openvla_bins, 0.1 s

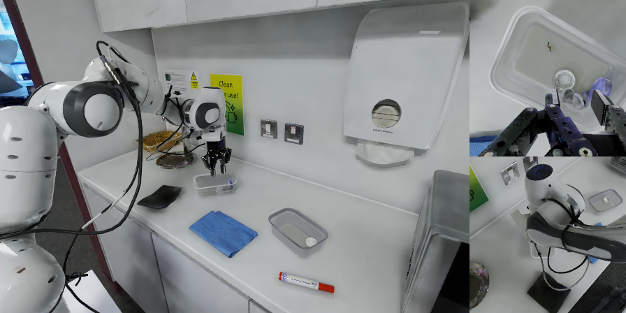R -67 67 1026, 4 91 41, 78 -28 55, 42. Camera 574, -4 -91 -42

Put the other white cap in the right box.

128 128 128 128 128 128 123
